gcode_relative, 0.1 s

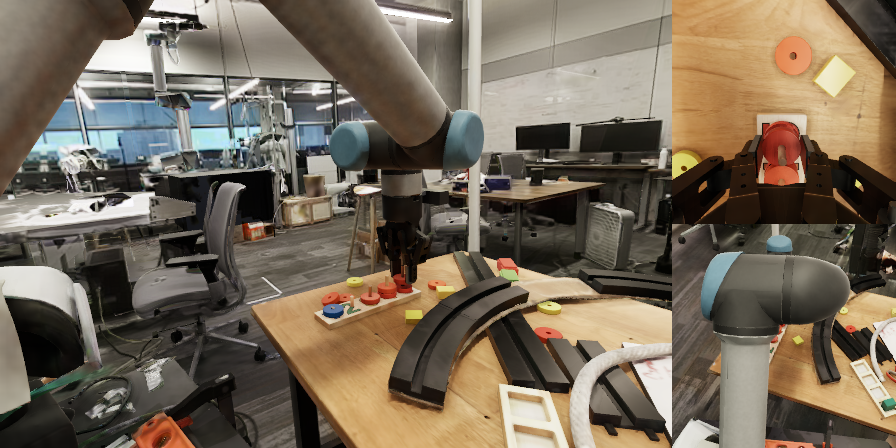R 653 228 53, 0 0 -100, -8 -100 0, 33. Camera 162 -228 302, 58 79 -22, 80 -60 -5

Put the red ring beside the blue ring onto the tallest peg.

G91 G1 X-0.1 Y0.0 Z1.3 A0.0 B0.0 C0.0 S17.3
